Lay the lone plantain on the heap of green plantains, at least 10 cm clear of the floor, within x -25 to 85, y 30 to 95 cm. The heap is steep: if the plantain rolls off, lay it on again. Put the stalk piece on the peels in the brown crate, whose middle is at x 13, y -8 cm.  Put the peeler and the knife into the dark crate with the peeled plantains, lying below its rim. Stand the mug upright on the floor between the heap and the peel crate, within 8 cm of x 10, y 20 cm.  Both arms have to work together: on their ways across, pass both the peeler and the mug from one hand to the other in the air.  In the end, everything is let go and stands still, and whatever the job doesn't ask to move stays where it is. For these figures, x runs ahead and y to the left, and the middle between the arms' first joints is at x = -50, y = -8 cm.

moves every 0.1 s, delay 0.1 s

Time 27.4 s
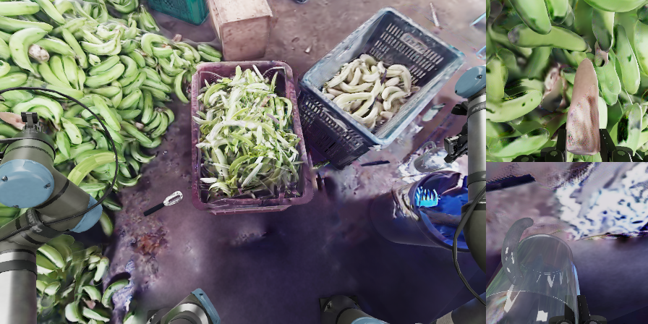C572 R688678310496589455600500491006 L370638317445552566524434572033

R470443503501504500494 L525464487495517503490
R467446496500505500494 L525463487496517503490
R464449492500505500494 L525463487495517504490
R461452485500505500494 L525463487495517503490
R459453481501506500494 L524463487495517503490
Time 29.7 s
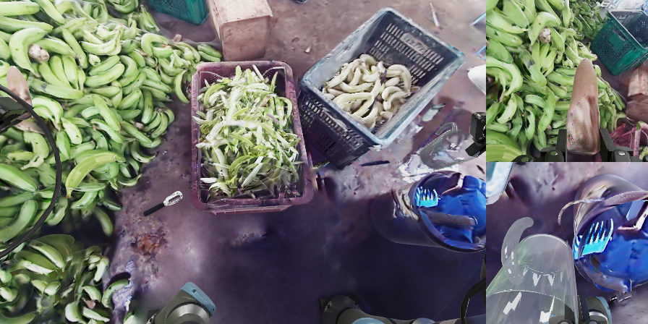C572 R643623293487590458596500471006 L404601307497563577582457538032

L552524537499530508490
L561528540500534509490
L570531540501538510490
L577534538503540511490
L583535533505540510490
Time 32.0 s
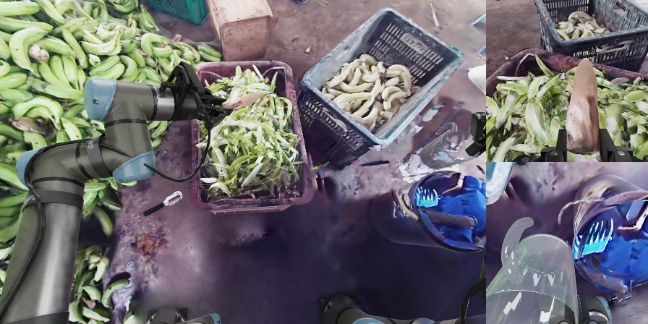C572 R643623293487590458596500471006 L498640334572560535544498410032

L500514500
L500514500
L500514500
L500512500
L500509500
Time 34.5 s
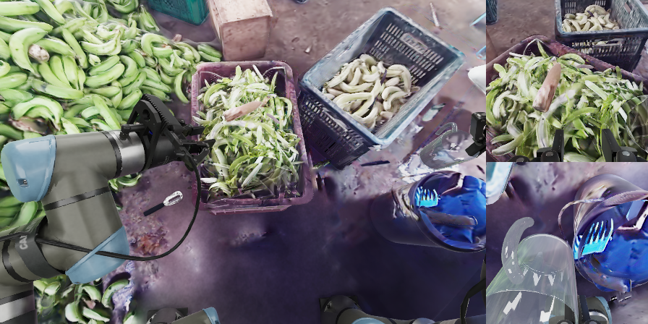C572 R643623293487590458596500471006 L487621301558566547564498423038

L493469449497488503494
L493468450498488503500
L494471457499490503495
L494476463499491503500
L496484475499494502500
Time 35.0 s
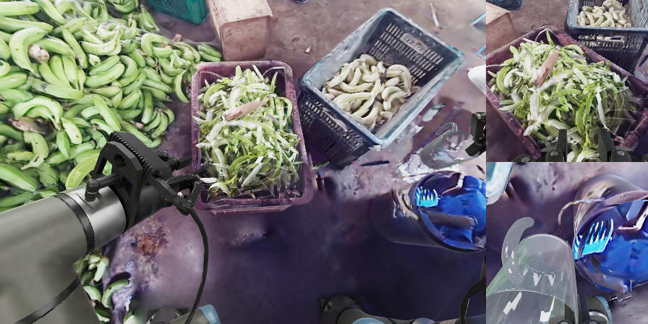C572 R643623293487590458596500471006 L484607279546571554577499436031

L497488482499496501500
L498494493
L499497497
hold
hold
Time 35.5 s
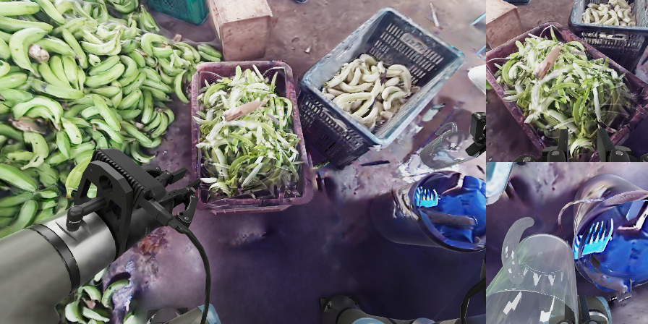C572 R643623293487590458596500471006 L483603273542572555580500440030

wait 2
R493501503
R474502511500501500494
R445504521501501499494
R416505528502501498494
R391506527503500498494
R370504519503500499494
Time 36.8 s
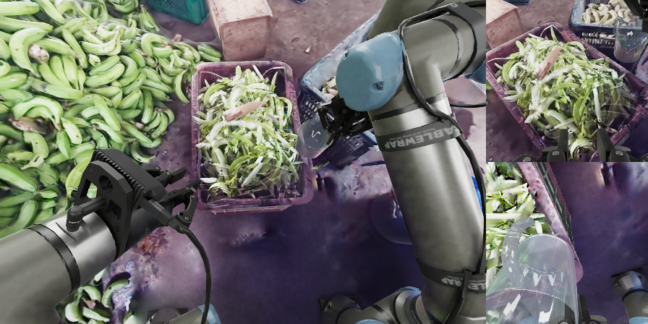C572 R548627297488592462595500469006 L483603273542572555580500440030

R385500441497499501494
R407499442497499501494
R432499451
R460498468498500500494
R483499485
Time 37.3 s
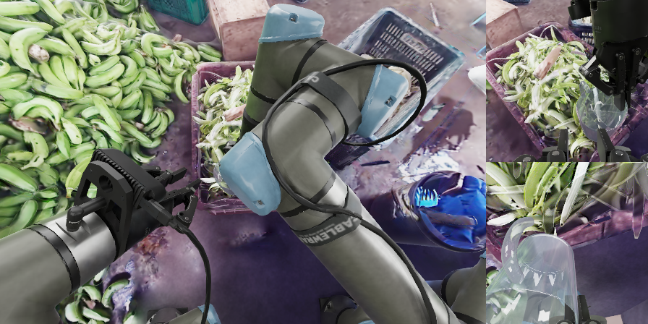C572 R509627276487590459595500470006 L483603273542572555580500440030

R496499496
hold
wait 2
L501505502
L502510504
L503515505
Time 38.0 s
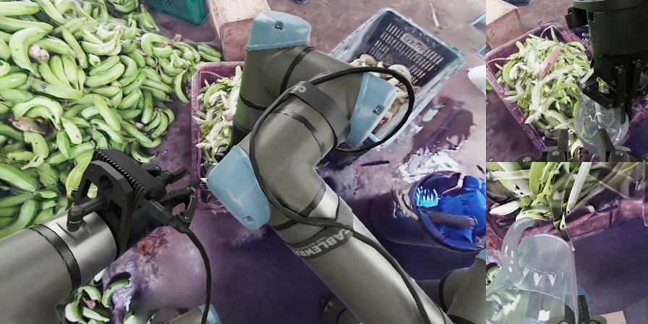C572 R506627274487590458595499470006 L483604274542572556580500440030

L503515505
L503515505
L503515505
L504515505
L504514505
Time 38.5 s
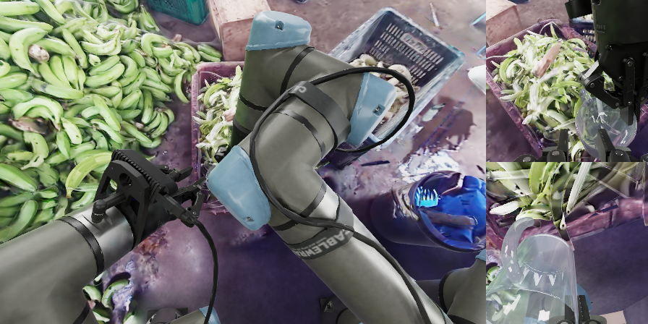C572 R506627273487590458595499470006 L484610276542572556580500440030

L504514505
L504514506
L504514506
L504514506
L504514506
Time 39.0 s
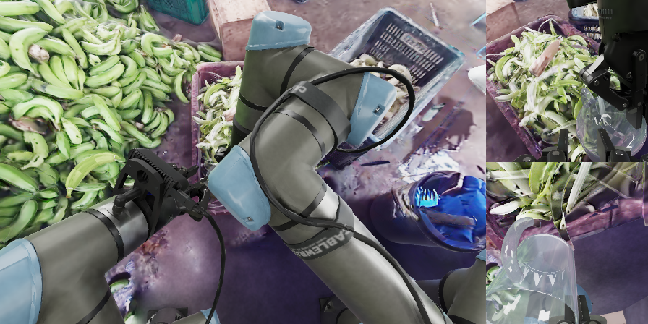C572 R506627273487590458595499470006 L486616279542572556580500440030

L505514507
L505513507
L506513507
L506512507
L506512508
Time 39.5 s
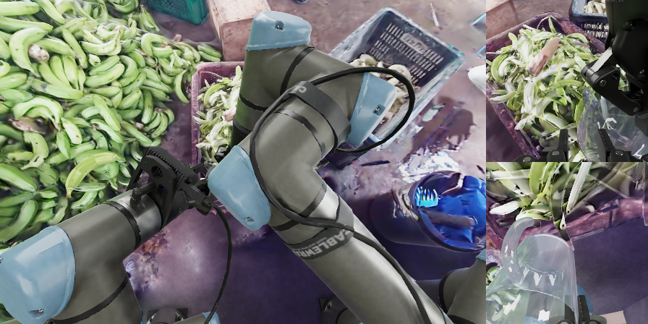C572 R506627273487590458595499470006 L489621282542572556580500440030

L506512508
L506513508
L505511506
L503508504
L502505503
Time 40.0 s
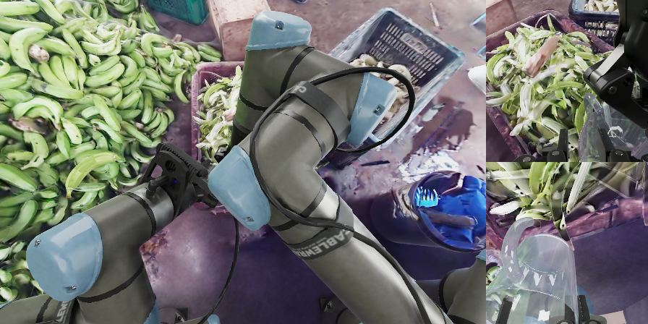C572 R506627273487590458595499470006 L491626286542572556580500440030

L502505502
L501503501500500500470
L500502499500500500470
L500501499499500500471
L500501499499500500486
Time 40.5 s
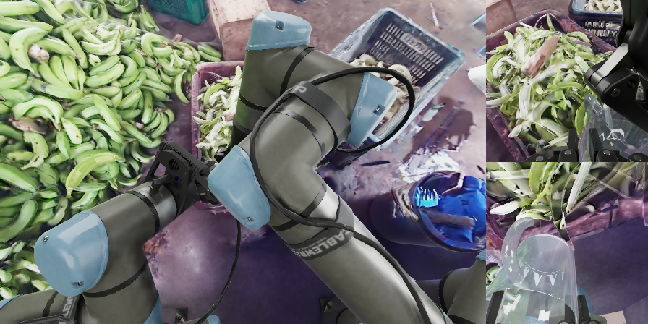C572 R506627273487590458595499470006 L492626286542572556580500440012

L500501500499500500490
L500501500500500500490
R500500501500500501522 L500501500500500500490
R500499501500500501522
R500499500500500500522
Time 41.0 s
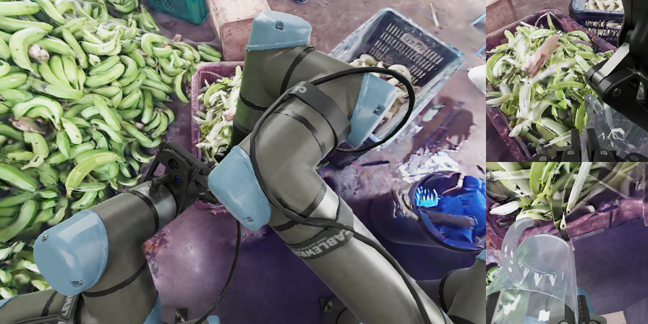C572 R506627274487590458595500470011 L492626286542572555580500440008

R500500500500500500511 L501501499500500500493
R501496503 L501501499500500500493
R501491506 L500500500500500500493
R502486507
R502486507
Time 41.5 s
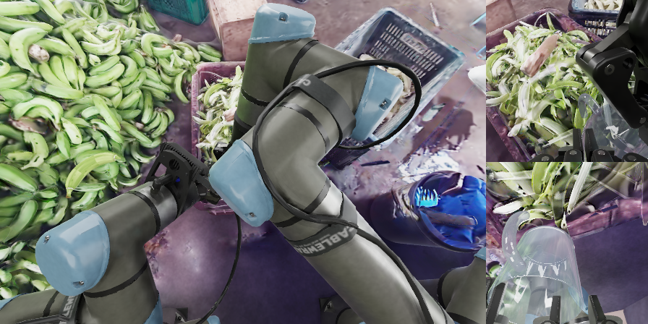C572 R507624275486590458595500470027 L492627286542572555580500440006

R503486507
R503487508
R501491503502499501500 L498498500
R500494498503499503500 L495497499
R499492490506498507500 L489492498500502500493
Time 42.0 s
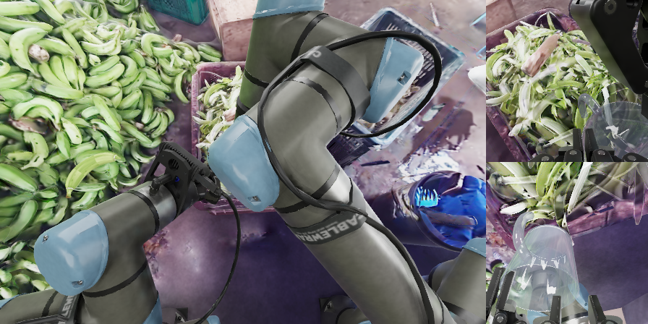C572 R507619277486590459596501470027 L491627286542572555580500440006

R498488486508498510500 L484488497500503500493
R497484480511496514505 L478483496500504500493
R497483478512496516505 L475482495500504500493
R497481475513495517507 L472480494501505500493
R497480475514496518500 L472480494501505500493
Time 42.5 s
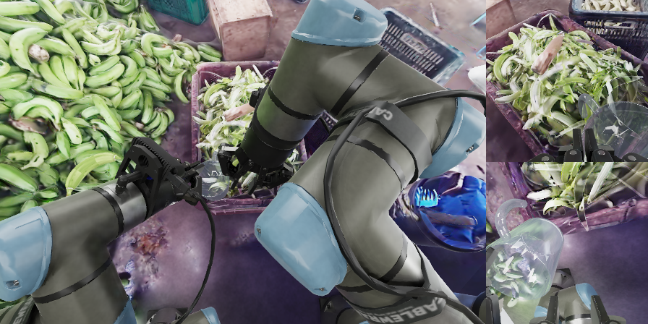C572 R506613269470591472594524477032 L482620284545572553576500436006

R497480475514495518505 L472480495500505500493
R497480475514496518500 L472480495500504500493
R496480476513495517505 L472481495500504500493
R497480475513496517500 L472481495500505500493
R497482479512496515500 L476483496500505500493
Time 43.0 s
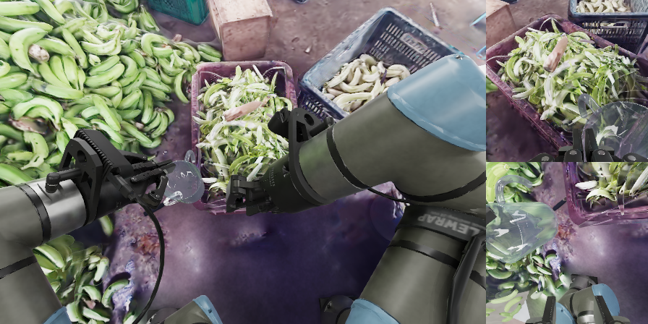C572 R505604258446584488584553492038 L469611282548572550572500430006

R498485481510497514500 L479485497500504500493
R498490488507498509500 L486490497
R499493491505498506500 L490493498
R499496496502499503500 L496498499
R500499498 L498499500
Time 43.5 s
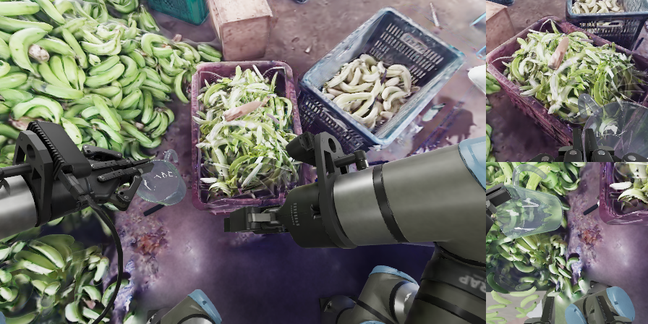C572 R504599252434575496575566503039 L462606280551572547568500427006

hold
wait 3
L498502503
L493508510
L487518519
L481529529
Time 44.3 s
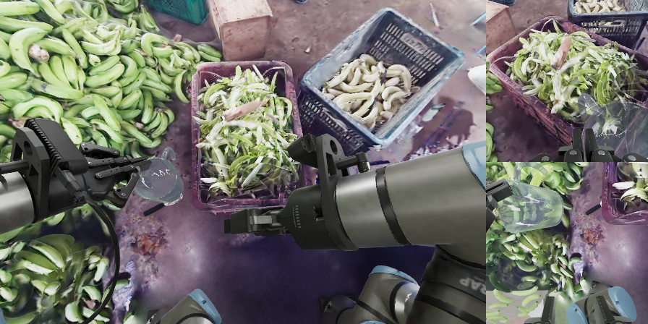C572 R504598251433574496574567503039 L460607283550572548568500427006

L476539536
L473549542
L472558544
L473566545
L474573544
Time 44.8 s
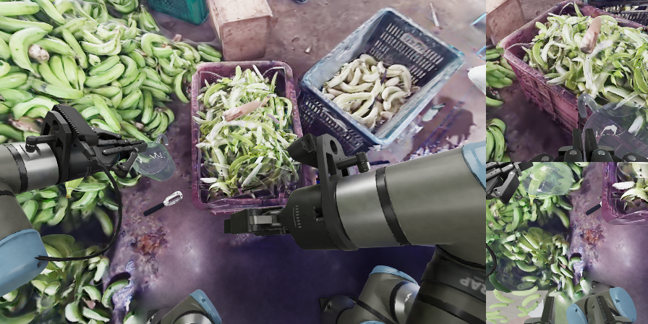C572 R504598251433574496574567503039 L448628300551572548568500427006

L478580541
L482584536
L487586530
L492584524
L496582518
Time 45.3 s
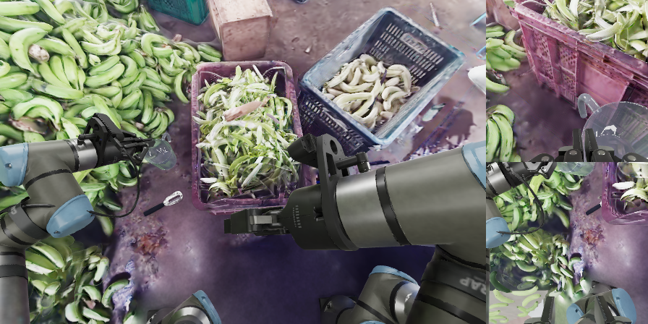C572 R504598251433574496574567503039 L439669319551572548568500427006

L500578512
L503572507
L506564503
L507554500
L507543498
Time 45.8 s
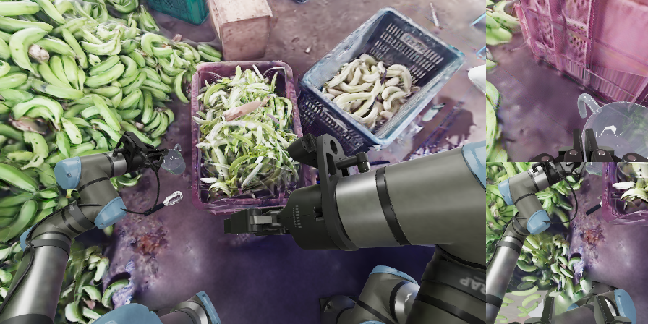C572 R504598251433574496574567503039 L440701322551572548568500427006

L506531497
L504520497
L502509498
L501503499
hold
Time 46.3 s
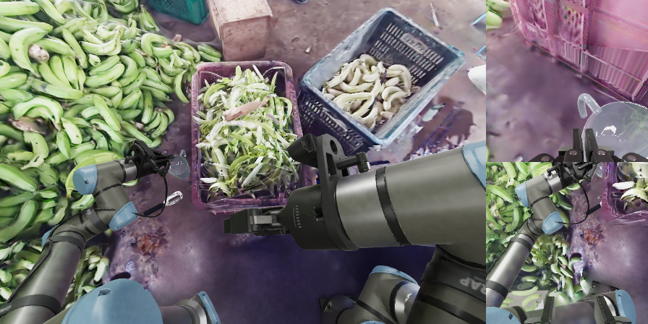C572 R504598251433574496574567503039 L442709321551572548568500427006

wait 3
L500504500
L500509500
L500512500
L500512500
L500510500
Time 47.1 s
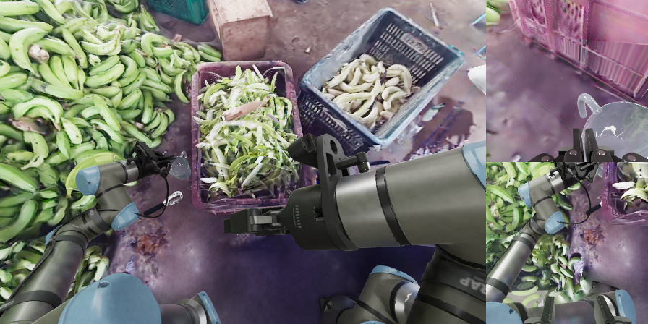C572 R504598251433574496574567503039 L442713321551572547568500427006

L500509500
L500506500
L500505500
L500502500500500500519
L500501500500500500519
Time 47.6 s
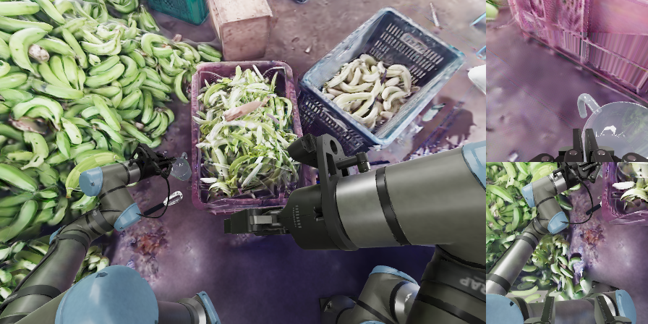C572 R504598251433574496574567503039 L442715321551572547568500427006

L500500500500501500519
L500500500500500500509
L499497499
L497494498
L494487494
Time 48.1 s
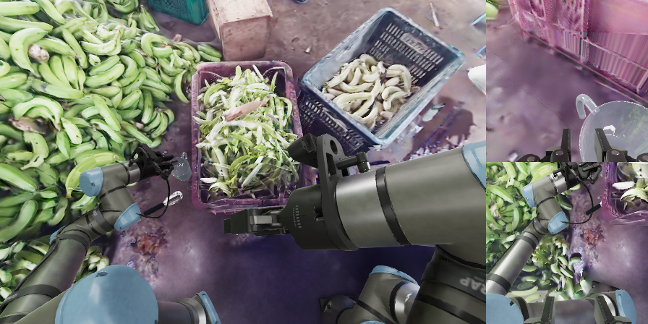C572 R504598251433574496574567503039 L442715321551572547568500427025

L491481492
L489471487498501502511
L489465484497502504511
L488457479494503508533
L489455477493503510523
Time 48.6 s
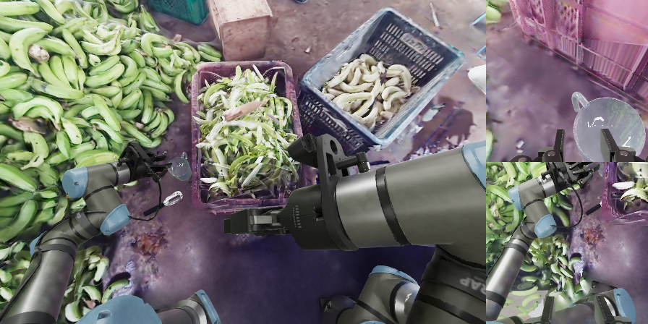C572 R504598251433574496574567503039 L437702315548576543567500426037

L492457478492503511540
L495462480492503511530
L497473486494503508527
L497480490496502506515
L499491496499501502507
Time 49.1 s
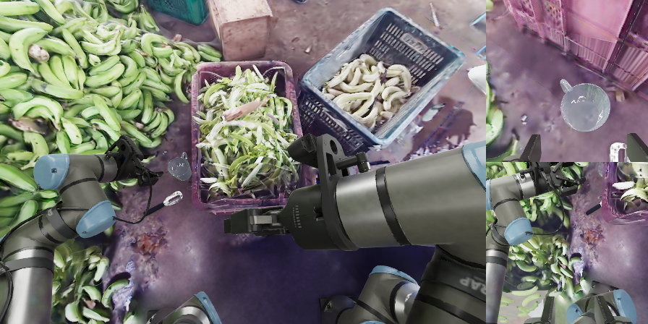C572 R504598251433574496574567503039 L435688307538586533564501423083

L500495499
hold
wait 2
L498504496499500502500
L494516485495501506500
L488532469491503512500
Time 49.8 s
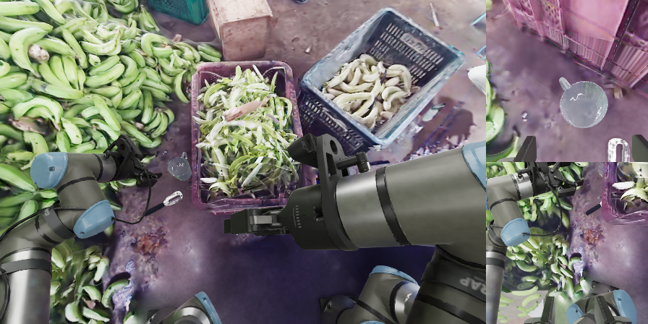C572 R504598251433574496574567503039 L434687305536588531564501423087

L484542455487505517500
L480545447485506520500
L478542444484506520500
L478535446485505519500
L481525455488505515500
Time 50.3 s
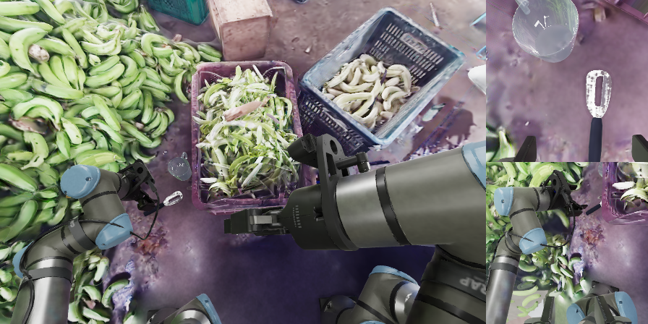C572 R504598251433574496574567503039 L425708282509599507557500418087

L487515471492503510500
L494506487497502504500
L499501497
hold
hold
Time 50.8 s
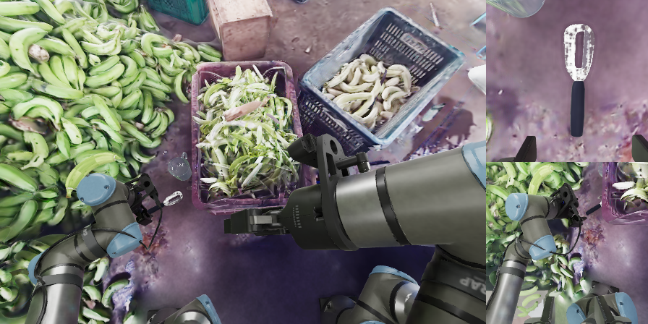C572 R504598251433574496574567503039 L422711274500600500554500416087

hold
L502505501500500500460
L504509503500501500460
L506513504499501500460
L507513504499502500473
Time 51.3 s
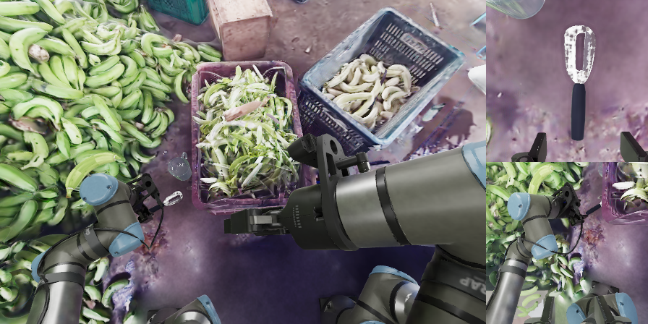C572 R504598251433574496574567503039 L422713275500600500554500416063

L506514503500501500488
L505514503
L505515503500501500500
L506514503
L505515502
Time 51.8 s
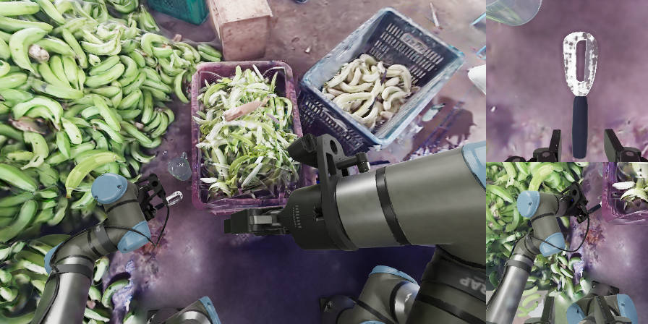C572 R504598251433574496574567503039 L425719277500600500552500415043

L504515502500501500500
L502515501
L502515501
L501515500
L501516500
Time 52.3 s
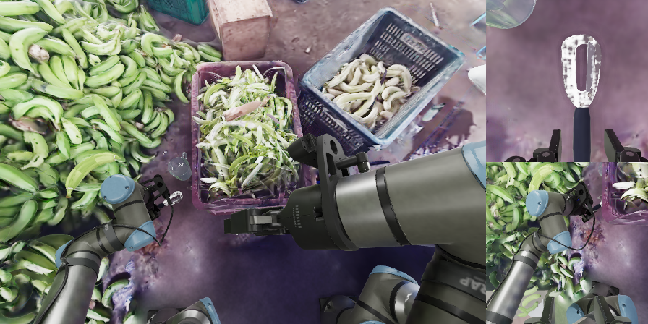C572 R504598251433574496574567503039 L426726278500600500551500414043

L501515499
L501515500
L501512500
L500510500
L500507499
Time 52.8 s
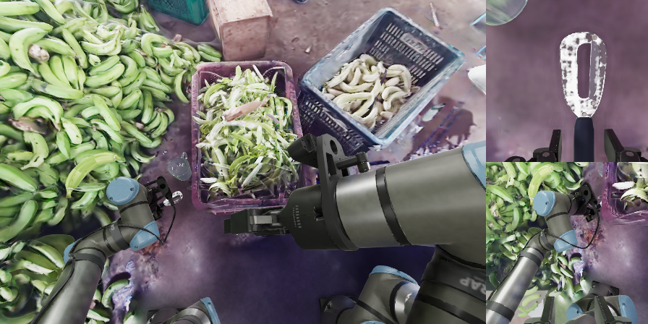C572 R504598251433574496574567503039 L426732278500600500551500414043

L500505499
L500503499500500500460
L500501499500500500460
L500500499499500500460
L500500500499500500473
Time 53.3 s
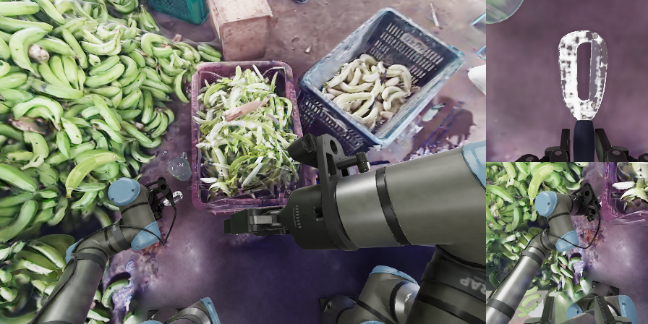C572 R504598251433574496574567503039 L426733278500600500551500414020

L500500500500500500479
L500500500500500500480
L500497499500500500480
L500493499
L500484498
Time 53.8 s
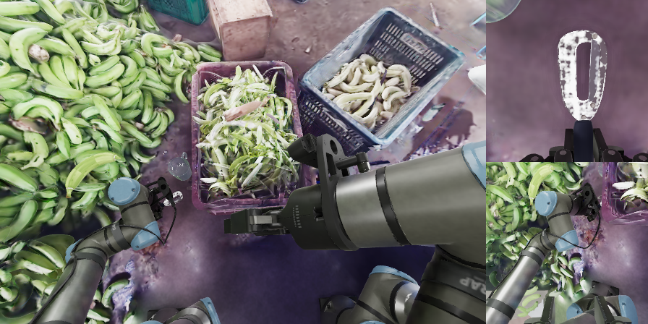C572 R504598251433574496574567503039 L426733277500600500551499414020

L500477497
L502465496500498499490
L504458496499496497490
L510449496497491494490
L512446496496488493490
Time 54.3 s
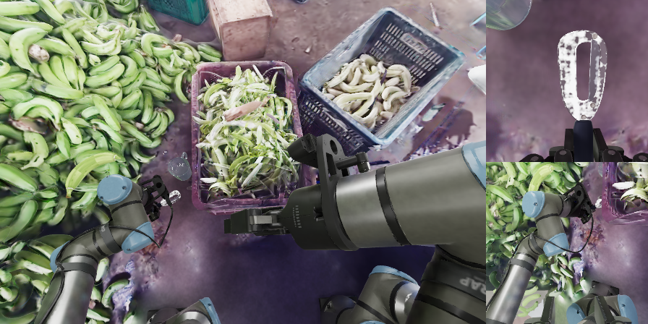C572 R504598251433574496574567503039 L428719275503600498554497416020

L516441496496485492490
L517440496496484491490
L519438497495483490490
L519438497494483489490
L519438497495483489490
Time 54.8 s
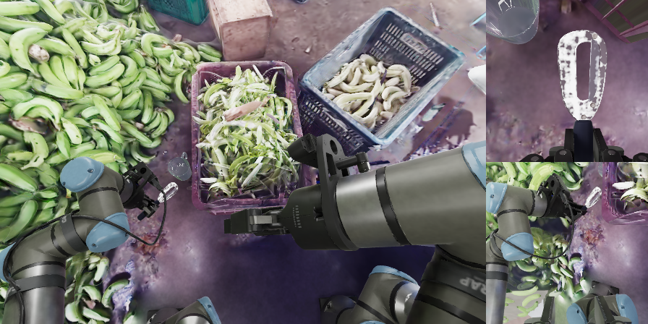C572 R504598251433574496574567503039 L437690273520598492573480434020

L519438496495483489490
L520439496495483490490
L521439496495483490490
L525442496495484491490
L529444495495485491490
